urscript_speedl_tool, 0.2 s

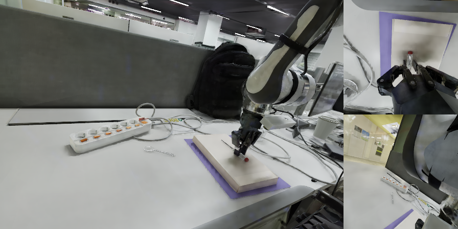R 318 312 540, 1 100 -2, -89 0 -46, 29. Camera 361, 7 36 93, 98 -18 0

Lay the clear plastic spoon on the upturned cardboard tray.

speedl(in_tool([0.000, 0.000, 0.000, 0.00, 0.00, 0.00]), a=5)
rq_move(174)
